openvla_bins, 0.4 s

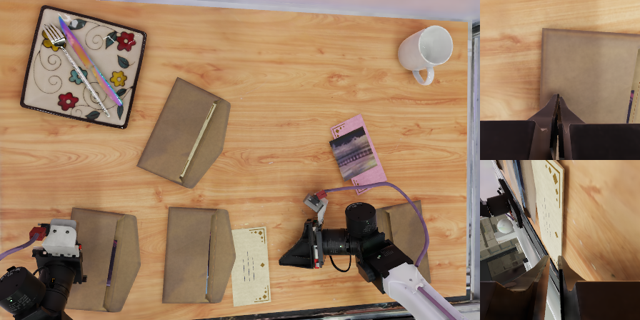R 102 221 863, -95 7 31, 30 -7 95, 11. L -342 173 784, -8 -61 79, 98 10 17, 0. Camera 857, 18 2 -98

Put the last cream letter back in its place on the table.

122 131 131 127 134 126 36 128 128 128 128 128 128 0
